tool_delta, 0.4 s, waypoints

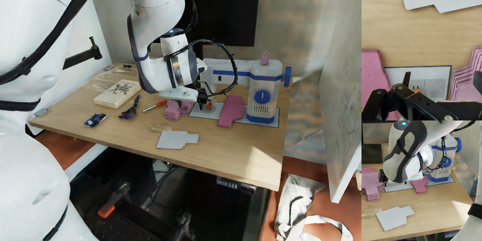R -14 530 785, 10 97 23, -93 1 37, 88. Camera 610, -7 60 80, 99 11 0

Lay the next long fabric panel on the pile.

R495377538498498498500
